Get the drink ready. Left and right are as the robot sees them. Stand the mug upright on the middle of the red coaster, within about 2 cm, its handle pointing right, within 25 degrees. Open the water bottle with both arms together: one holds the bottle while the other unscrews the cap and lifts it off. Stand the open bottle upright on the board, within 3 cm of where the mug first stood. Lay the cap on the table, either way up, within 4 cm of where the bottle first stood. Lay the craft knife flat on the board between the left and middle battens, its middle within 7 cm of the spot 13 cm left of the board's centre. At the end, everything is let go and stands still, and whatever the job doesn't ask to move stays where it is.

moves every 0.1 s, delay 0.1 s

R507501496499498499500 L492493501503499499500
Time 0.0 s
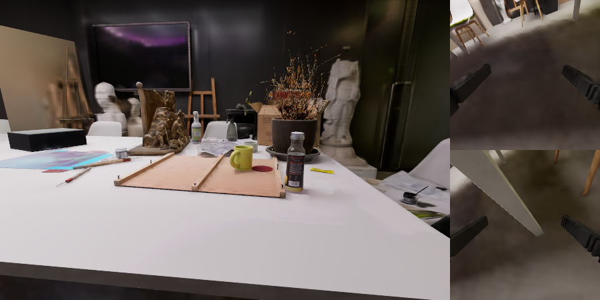C512 R605651320501563578586540467092e600632196 L405649344501536593594530487092e386631203 E500512

R513502493499496498500 L482481504509497497500
R528502485497492495500 L476468500513500494500
R539502477495489493500 L473458496516505492500
R543492473493486491500 L487454488514514492500
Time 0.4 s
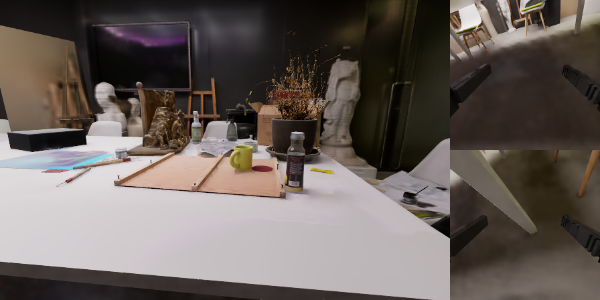C512 R613651315497566575590535473092e612626191 L398641344503524597596525490092e385627198 E500512

R541483471491483490500 L500456481510521492500
R532471474490482489500 L514458476506526493500
R524462476489482489500 L522461472504529493500
R513454481490482490500 L529463469501533494500
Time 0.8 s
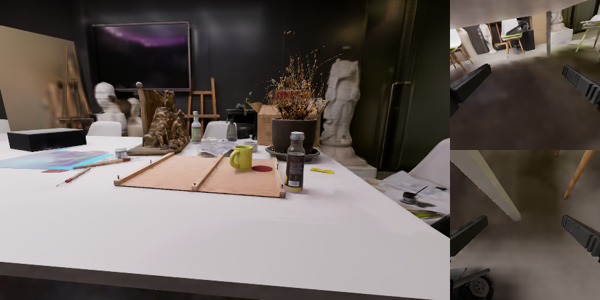C512 R629642303491576564598519491092e640607188 L398624335536510593592516463092e366608193 E500512

R505450484490484491500 L534464467499536495500
R498448487490485492500 L541465463498539497500
R494447490490485493500 L545465460497541498500e461467545
R491447492491486493500 L548467458496542499500e466477555
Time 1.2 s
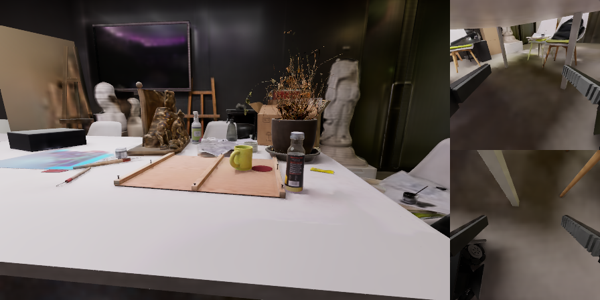C512 R631621296488586549599507512092e663587202 L412609321578508561561508421092e345587205 E500512

R489448494492487493500 L548469458496542501500
R487450496492489494500 L547471458496541502500
R485452496493490495500 L546473458497540503500
R488465498495492496500 L535480468499530502500
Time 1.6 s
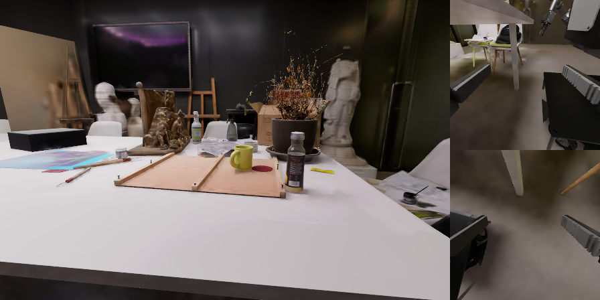C512 R626600293488593535596502527092e675567225 L431597304599511506506501400092e334578231 E500512

R492477499497494497500 L523486478500520502500
R496490500499497499500 L511493488500510501500
R499497501 L504497494500503500500
L501498496
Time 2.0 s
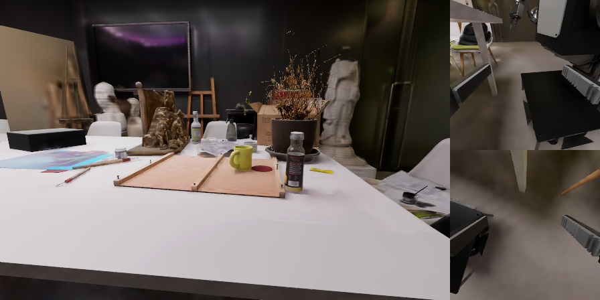C512 R623592293489595531594500533092e677558236 L439593297598513482482500402092e332573249 E500512

L501498497
L501499497
L501499496
L500499498
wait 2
R499493500e500492501 L500493499e500493500
R499486499e500485501 L500486500e500486500
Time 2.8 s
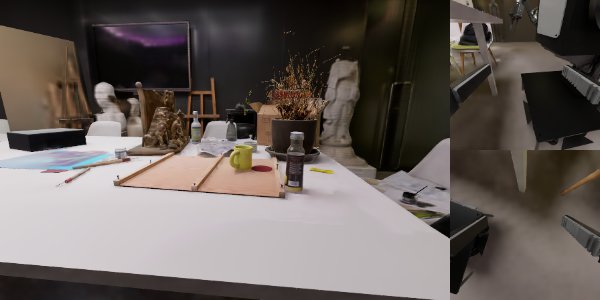C512 R623591293489594531594500533092e677558236 L439593297598513482482500402092e332573248 E500512

R500482500e500481501 L500482500e500482500
R500482500e500481501 L500482500e500482500
R500483500e500481501 L500482500e500482500
R500483500e500482501 L500482500e500482500
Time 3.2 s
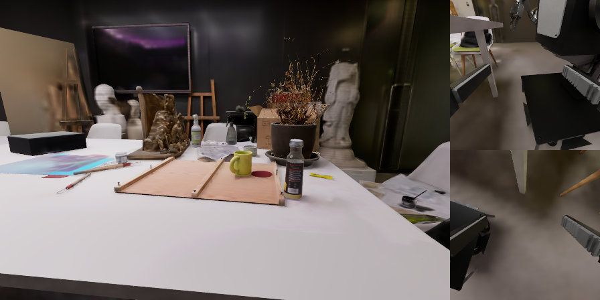C512 R623591293489594531594500533092e677558236 L439593297598513482482500402092e332573248 E500512

R500482500e500481501 L500482500e500482500
R500482500e500481501 L500482500e500482500
R500482500e500481501 L500482500e500482500
R500482500e500481501 L500482500e500482500
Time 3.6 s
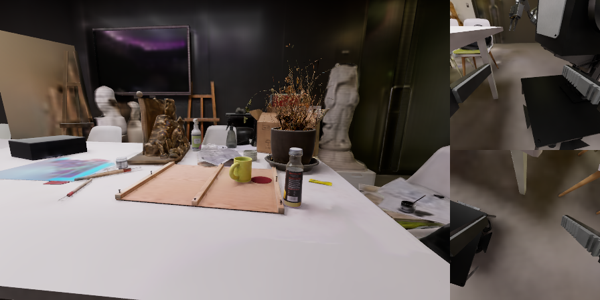C512 R623591293489594531594500533092e677558236 L439593297598513482482500402092e332573248 E500512

R500482500e500481501 L500482500e500482500
R500482500e500481501 L500482500e500482500
R500482500e500481500 L500482500e500482500
R500482500e500481500 L500482499e500482500
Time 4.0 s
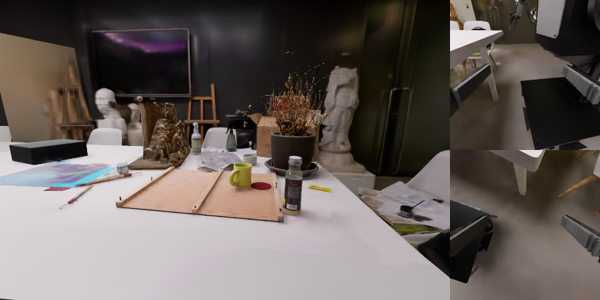C512 R623591293489594531594500533092e677558236 L439592296597513482482500402092e332573248 E500512

R500482500e500481501 L500482500e500483500
R500483500e500482501 L500482500e500483500
R500483500e500481500 L500482500e500482500
R500482500e500481500 L499482500e500482500
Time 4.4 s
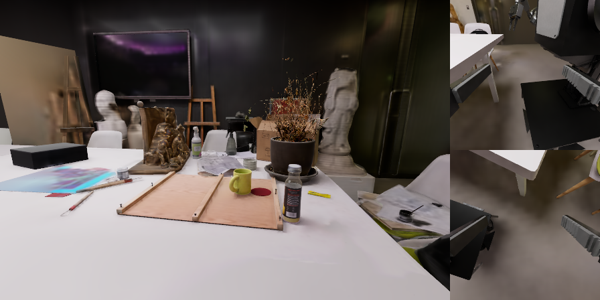C512 R623591293489594531594500533092e677558236 L439592296597513482482500402092e332573248 E500512

R500482500e500481501 L499482500e500482500
R500482500e500481501 L500482500e500482500
R500482500e500481501 L500483500e500482501
R500482500e500481501 L500483500e500482500
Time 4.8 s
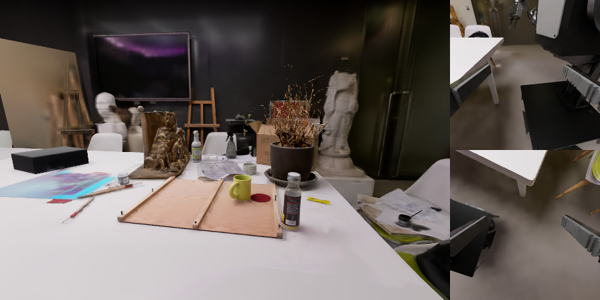C512 R623591293489594531594500533092e677558236 L439592296597513482482500402092e332573248 E500512

R500482499e500481501 L500482500e500482500
R500482500e500481501 L500482500e500482500
R500482500e500481501 L500482500e500482500
R500483500e500481501 L500482500e500483500
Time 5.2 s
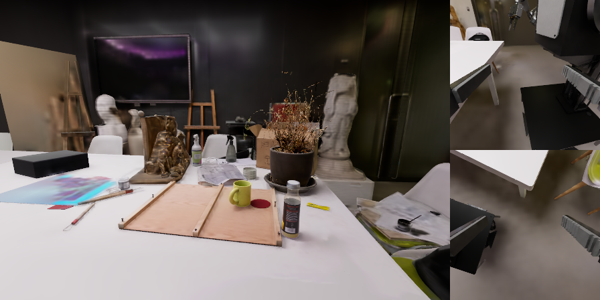C512 R623591293489594531594500533092e677558236 L439592296597513482482500402092e332573248 E500512

R500482500e500481501 L500482500e500483500
R500482500e500481501 L500482500e500482500
R500482500e500481501 L500482500e500482500
R500482500e500481501 L500482500e500482500
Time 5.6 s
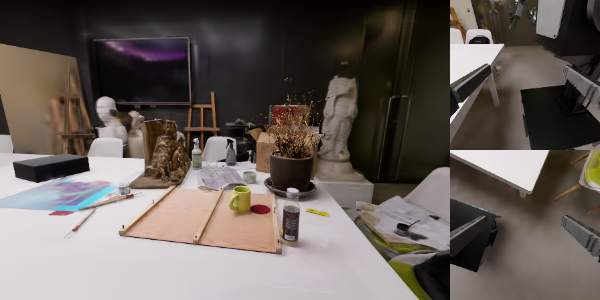C512 R623591293489594531594500533092e677558236 L439592296597513482481500402092e332573248 E500512

R500482500e500481500 L500482500e500482500
R500482500e500481500 L500482500e500482500
R500483500e500481501 L499482500e500482500
R500483500e500481501 L499482500e500482500
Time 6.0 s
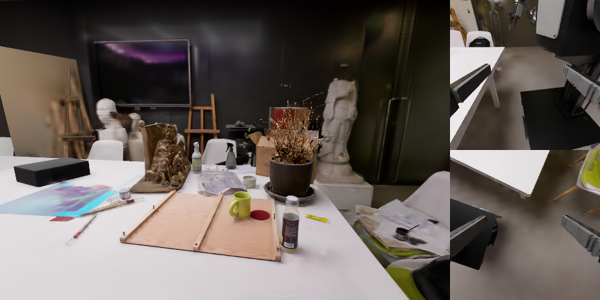C512 R623591293489594531594500533092e677558236 L439592296597513482482500402092e332573248 E500512

R500482500e500481501 L500482500e500482500
R500482500e500481501 L500482500e500482501
R500482500e500481501 L500482500e500482500
R500482500e500481501 L500482500e500482500
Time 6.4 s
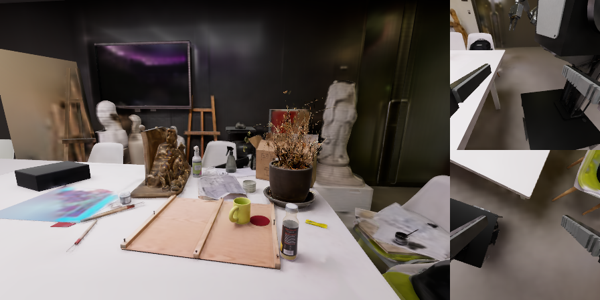C512 R623591293489594531594500533092e677558236 L439592296597513482482500402092e332573248 E500512

R500482500e500481501 L500482500e500482500
R500482500e500481501 L500482500e500482500
R500482500e500481501 L500482500e500482500
R500482500e500481501 L500482500e500482500
